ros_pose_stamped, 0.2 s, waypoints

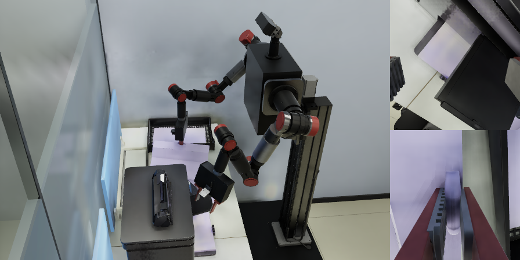R 384 -198 115, 1 -10 -99, -24 -97 10, 8. L 335 407 253, 29 1 -96, 65 -74 19, 70. Camera 491 1562 1398, -8 -82 -56, -99 10 0
right_pose: {position: {x: 0.3836, y: -0.1981, z: 0.1150}, orientation: {x: 0.991, y: -0.121, z: 0.010, w: 0.050}}
right_gripper: {position: 0.0084}
left_pose: {position: {x: 0.3350, y: 0.4069, z: 0.2530}, orientation: {x: 0.922, y: 0.360, z: 0.138, w: 0.047}}
left_gripper: {position: 0.0700}

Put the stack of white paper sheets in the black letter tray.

right_pose: {position: {x: 0.3828, y: -0.2107, z: 0.1508}, orientation: {x: 0.996, y: -0.056, z: 0.003, w: 0.068}}
right_gripper: {position: 0.0000}
left_pose: {position: {x: 0.3348, y: 0.4072, z: 0.2528}, orientation: {x: 0.922, y: 0.360, z: 0.137, w: 0.047}}
